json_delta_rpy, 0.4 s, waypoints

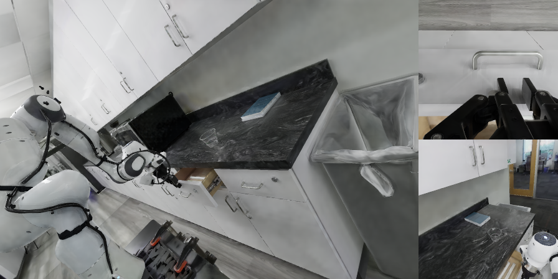R 411 329 -61, 20 2 -98, -5 100 1, 25. Camera 120 -692 382, 50 81 -30, 62 -58 -53

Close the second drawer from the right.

{"arm": {"position": {"x": 76.8, "y": 8.4, "z": -11.7}, "rotation": {"roll": -0.4, "pitch": -11.7, "yaw": 0.0}}}
